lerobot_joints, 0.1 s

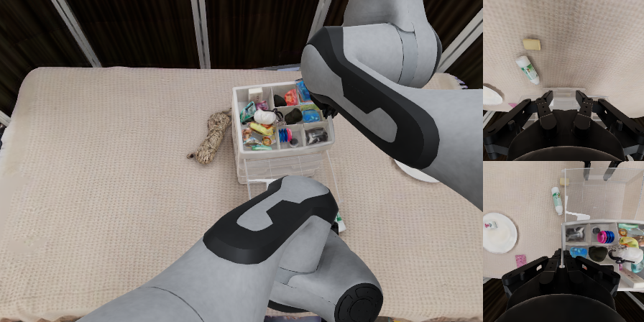R joints -4 19 13 -103 -5 116 136, 609 -166 229, -9 -1 -100, -18 98 1, 5. L joints -18 7 -30 -141 63 148 23, 379 -102 140, 49 9 -87, -19 98 0, 53. Camera 239 24 860, 35 0 -94, 6 -100 2
{"right_j1.pos": -3.8, "right_j2.pos": 19.1, "right_j3.pos": 12.9, "right_j4.pos": -103.1, "right_j5.pos": -4.6, "right_j6.pos": 116.5, "right_j7.pos": 135.7, "right_grip.pos": 6, "left_j1.pos": -18.0, "left_j2.pos": 6.9, "left_j3.pos": -30.1, "left_j4.pos": -140.6, "left_j5.pos": 62.9, "left_j6.pos": 147.6, "left_j7.pos": 22.7, "left_grip.pos": 62}

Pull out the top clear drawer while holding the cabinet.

{"right_j1.pos": -3.8, "right_j2.pos": 19.1, "right_j3.pos": 12.9, "right_j4.pos": -103.1, "right_j5.pos": -4.6, "right_j6.pos": 116.5, "right_j7.pos": 135.7, "right_grip.pos": 0, "left_j1.pos": -18.1, "left_j2.pos": 6.8, "left_j3.pos": -30.1, "left_j4.pos": -140.7, "left_j5.pos": 62.9, "left_j6.pos": 147.5, "left_j7.pos": 22.7, "left_grip.pos": 57}
